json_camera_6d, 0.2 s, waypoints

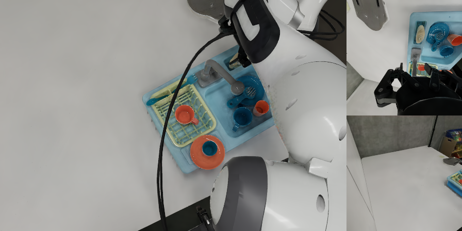R 140 -176 944, -40 25 88, 49 87 -2, 74. Camera 1097, 0 -24 -97
{"arm": {"position": [0.140, -0.176, 0.944], "rotation": [0.775, -0.424, 0.470, 0.489, 0.872, -0.021], "gripper": 0.074}}

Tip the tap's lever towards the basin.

{"arm": {"position": [0.139, -0.172, 0.949], "rotation": [0.723, -0.480, 0.497, 0.553, 0.833, -0.002], "gripper": 0.074}}
